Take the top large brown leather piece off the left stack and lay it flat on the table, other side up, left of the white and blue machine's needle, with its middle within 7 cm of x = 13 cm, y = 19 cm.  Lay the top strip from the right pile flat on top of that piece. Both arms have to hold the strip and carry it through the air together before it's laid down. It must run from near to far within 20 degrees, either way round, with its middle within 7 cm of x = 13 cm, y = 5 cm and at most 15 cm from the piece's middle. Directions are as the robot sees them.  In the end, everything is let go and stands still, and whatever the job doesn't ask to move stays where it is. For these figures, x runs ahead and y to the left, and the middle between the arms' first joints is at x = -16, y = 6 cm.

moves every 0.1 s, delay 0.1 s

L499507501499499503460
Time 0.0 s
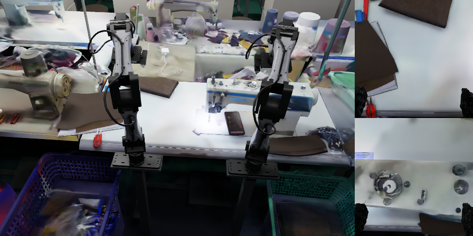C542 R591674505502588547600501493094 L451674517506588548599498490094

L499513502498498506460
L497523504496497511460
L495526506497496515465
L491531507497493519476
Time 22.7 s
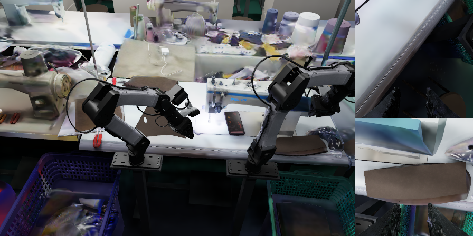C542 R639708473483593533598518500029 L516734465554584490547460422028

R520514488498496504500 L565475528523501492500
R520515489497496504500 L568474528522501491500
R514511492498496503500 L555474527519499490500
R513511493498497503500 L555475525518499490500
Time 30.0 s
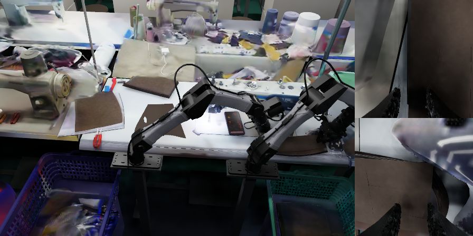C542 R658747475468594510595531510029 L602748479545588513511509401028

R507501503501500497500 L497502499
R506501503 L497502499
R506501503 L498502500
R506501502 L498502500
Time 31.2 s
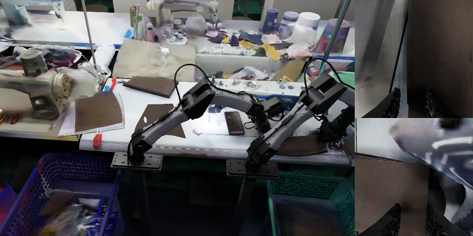C542 R660748476472595511596527510010 L602748478545588512510508401010

R498499500500500501491 L498501503500500500491
R497498499500500502492 L498501503500500500493
R497498499500500502492 L498501502500500500493
R498498499500500502492 L498501503500500500493
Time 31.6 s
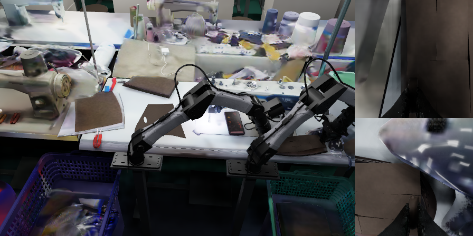C542 R661748476472595511596527510009 L603748477546588512510509401008

R498498499 L498500503
R498498499 L498500502
R498498500 L498499502
R498498500 L498499502
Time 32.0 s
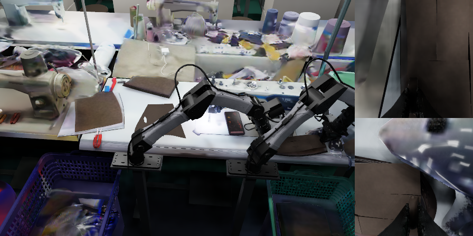C542 R661748476472595511596527510009 L603749477546588512510509401008

R498498499 L498499502
R498499499 L498499502
R498500499 L498499502
R498500499 L498499502
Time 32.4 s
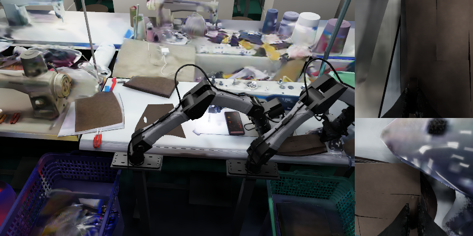C542 R660747476472595511596527510009 L603749477546588512510509401008

R498501499 L498499502
R499501499 L498499502
R499501499 L498499502
R499502499 L498499502
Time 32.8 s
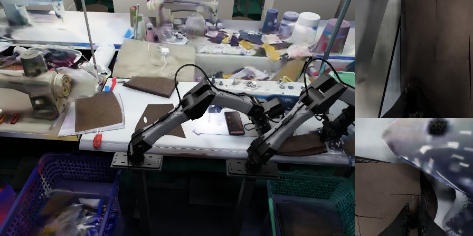C542 R660747476472595511596527510009 L603749477546588512510509401008

R499502499 L498499502
R499502499 L498499502
R499502499 L498499502
R499502499 L498499502
R499502499 L498499502
R499502499 L498499502
R499502500 L498499502
R499502500 L498499502
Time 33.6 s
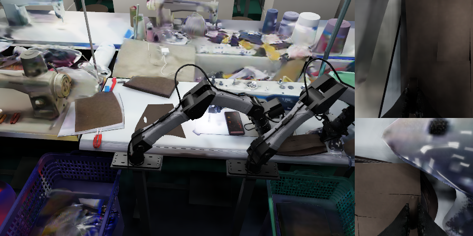C542 R660747476471595511596528510009 L603749477546588512510509401008

L498499502
L498499502
L498498502
L498498502
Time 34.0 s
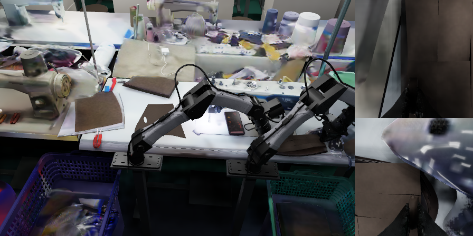C542 R660747476471595511596528510009 L603749477546588512510509401008

R502489488503503497492 L501489496498501500493
R504478477506506494492 L505479490497502500493
R495466473510508491492 L498468487495504501493
R487454472512508487492 L492460485494505500493
R480455483513506483492 L483459486493505500493
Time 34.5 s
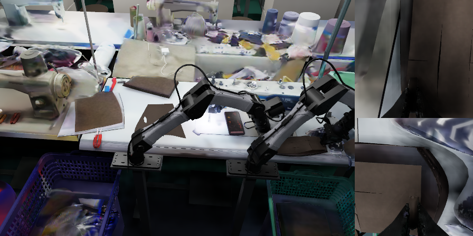C542 R656742468472594518596528503009 L600748476541591509508506401008

R474463491513504482492 L477452489494505499493
R480478496510503485492 L478451493496504498493
R479487498509502487492 L477454497497503498493
R478491500509502487492 L474459497498504499493
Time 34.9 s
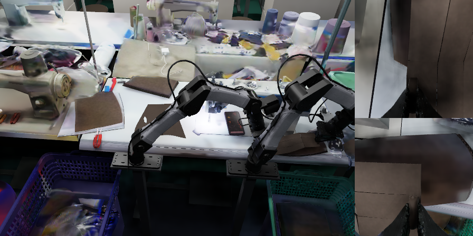C542 R644735465483594528598518501009 L588743474533594504506502400008

R472492500509502488492 L471464495498504501493
R471490501508502488492 L470465495498504503493
R471491503507502488492 L470465496499504504493
R468494503507502489493 L466468496499503506493
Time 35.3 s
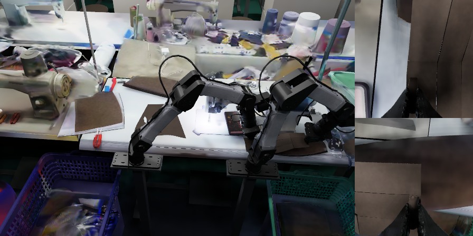C542 R631734464488593533599513501009 L575742474521598502505501400008

R478495504506502491492 L475470496500503503493
R477495505505501491492 L474471496500502502493
R474496507503500492492 L470472497501502502493
R465496507503500492492 L462473497501501504493
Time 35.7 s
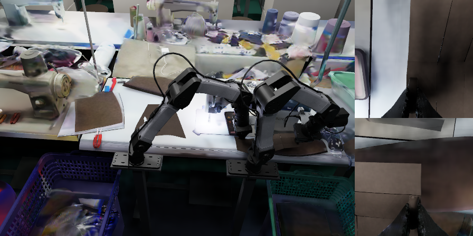C542 R620733465491593535600509502009 L564741472512599499504499400008

R476496506503501492493 L473472499
R474497505502502494492 L472473500501500501493
R469498505501502496493 L467476501501500501493
R460499505500501496492 L458478501501500502493
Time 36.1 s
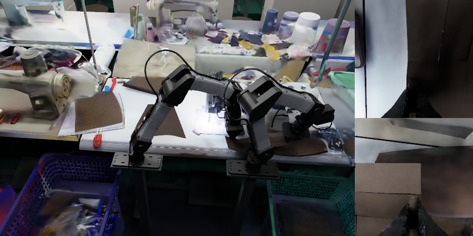C542 R611733467494593537600505505009 L555739472507600498505498400008

R471499502499503496493 L469477501
R472499501498504497493 L470476501501500499493
R470499501496504498493 L468477501500500499493
R462499502495503498493 L460478501499500500493
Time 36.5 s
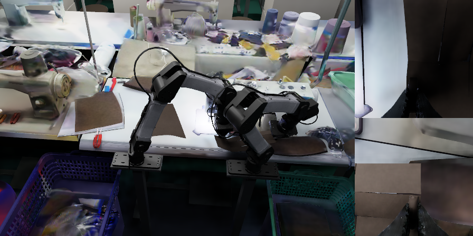C542 R599731469493593536599504509009 L542738472502600497507497400008

R462498501495504499492 L459476502498500498493
R463499499494506500493 L459476500497500497493
R471501496494508501493 L467477498497500497493
R473500495495509500493 L467478495496500496493
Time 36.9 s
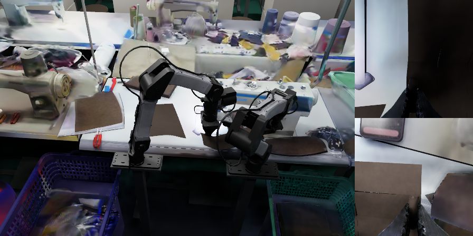C542 R583729471488594532598506518009 L528735474500600496511496401008

R472499495495510500492 L467479493495500494493
R480500496497509499492 L475481493496501494493
R481499496498510499493 L475480493496501493493
R481499497499511499493 L475482492496501492493
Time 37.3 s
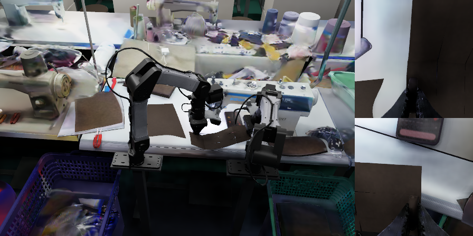C542 R573728471485595528598511516009 L517733473501600492513492401008

R474499496500507498493 L468484489495500491493
R475499496502509498493 L468484488496500490493
R479500498504511497493 L471486486496500489493
R481502500507512496493 L473489485497499490493
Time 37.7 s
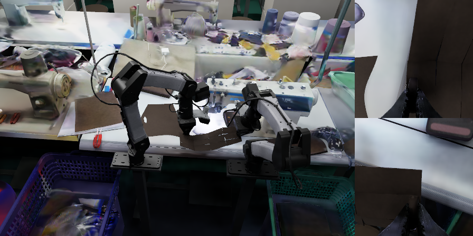C542 R560728466481596522596514522009 L505732470506599487516487402008

R480504504510512495493 L472492486498498491493
R479506508512511494493 L471493486499498492493
R476508513513511491493 L467494488499496492493
R473510517514511489493 L465495489500495493493
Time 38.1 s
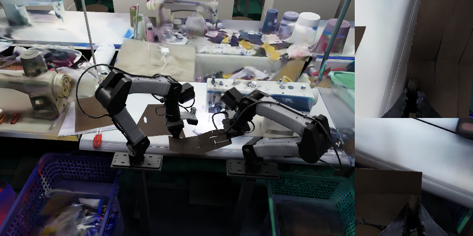C542 R549729464484596525596509526009 L493733466513598485521483404008

R482506519514511491493 L476494492500498494493
R480500525516508493493 L476494496501498496493
R475495530517504493493 L473495500501496497493
R472493528516500494493 L474496501502495497493
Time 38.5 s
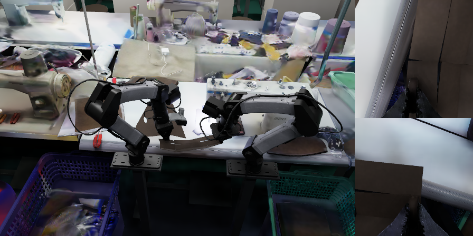C542 R541733467498595531597495523009 L484734465517597485529481406008

R472494534515498494493 L476495502501496497493
R475492539514496494493 L480494505501496498493
R472491545513493493493 L479494508501495498493
R480492538512494494493 L486494505502498498493
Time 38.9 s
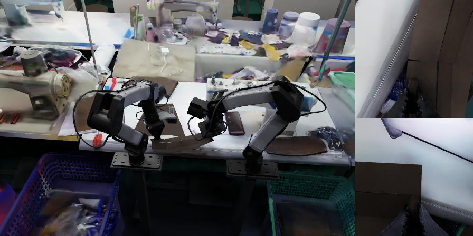C542 R531735474505593535595484527009 L475734467519597486541479411008

R481491540511491494493 L489494506502497498493
R481490543511489494493 L489494506502495499493
R476490550511487493493 L487494509502491499493
R481490542511489495493 L491494506502495500493
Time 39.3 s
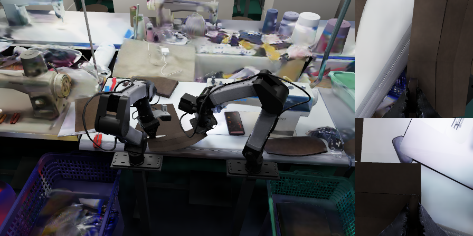C542 R525735483509592537591477535009 L470734469520597487550479416008

R481489542510488495493 L492494507502494500493
R479487544509486495493 L492494508503492501493
R475487551509485495493 L490494511503489501493
R481488542509488496493 L493494510503492501493
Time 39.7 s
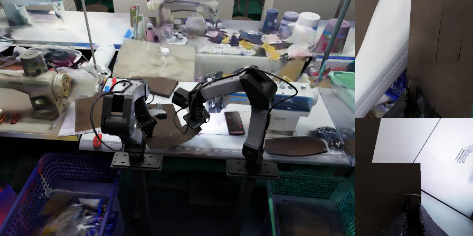C542 R518735493509592539584472547009 L467735470521597488558478422008

R485487543508486496493 L499491511503489501493
R487485547507483495493 L504488514504485502493
R489486544507485496493 L505488514505486502493
R492484547506482495493 L512484517506483503493
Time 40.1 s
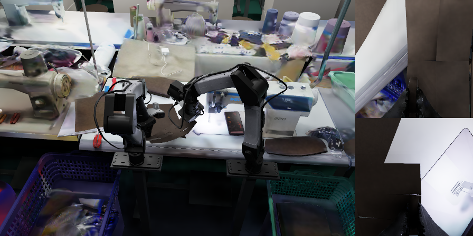C542 R513734503507592540575469559009 L467735470521597488567477430008

R497483548504479494493 L519480519506479504493
R498480555502477494493 L527477522507476504493
R502479555501475494493 L530476524508472503493
R505481551498474493493 L534478524508470502493
